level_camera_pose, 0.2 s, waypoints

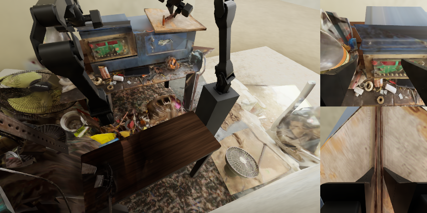R 73 241 906, -9 86 50, 84 33 -43, 14. L -363 235 691, -23 64 73, 95 -1 32, 86. Camera 592, -1 76 65, 100 1 0
R518560476491586550584533457014 L409559423477564573595499532086

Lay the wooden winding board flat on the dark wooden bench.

R518559476491586550584534457000 L409559423476564573595499532086
